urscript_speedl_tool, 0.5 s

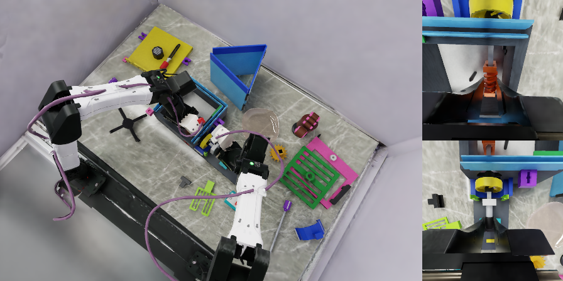R 44 815 158, -54 71 45, 64 -1 77, 22. L -106 824 285, 33 90 -29, -65 -1 -76, 30. Camera 883, 0 97 25, 100 0 0

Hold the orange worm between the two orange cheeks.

speedl(in_tool([0.000, 0.000, 0.001, 0.00, 0.00, 0.00]), a=5) # right
rq_move(237) # right
speedl(in_tool([0.001, 0.000, -0.002, 0.00, 0.00, 0.00]), a=5) # left
rq_move(120) # left
